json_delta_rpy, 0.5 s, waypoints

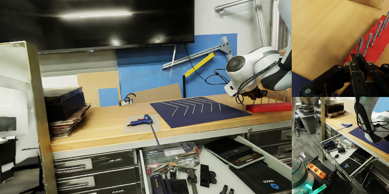R 581 -421 79, 27 -78 -56, -95 -32 -1, 4. Camera 73 357 298, 92 -31 -23, -33 -94 -7

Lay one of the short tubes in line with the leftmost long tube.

{"arm": {"position": {"x": -0.4, "y": 34.5, "z": 45.7}, "rotation": {"roll": 5.7, "pitch": -6.4, "yaw": -6.1}, "grip": 0.00}}
